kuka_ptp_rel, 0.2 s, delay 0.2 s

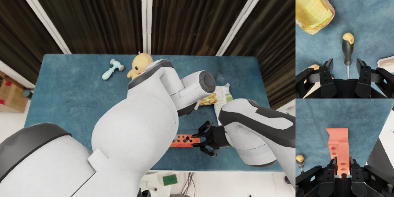R joints 16 -6 -24 -161 50 136 -9, 331 -198 101, -3 57 -82, -100 -5 0, 22. L joints -52 30 15 -113 22 136 10, 507 -55 68, 17 35 -92, -94 34 -4, 48. Camera 194 -9 831, 39 2 -92, 6 -100 0

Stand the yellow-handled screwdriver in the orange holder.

R: GRIP(0.3)
L: PTP_REL {A1 0.08, A2 -0.05, A3 -0.15, A4 0.07, A5 0.14, A6 -0.36, A7 0.11}
L: GRIP(47.9)
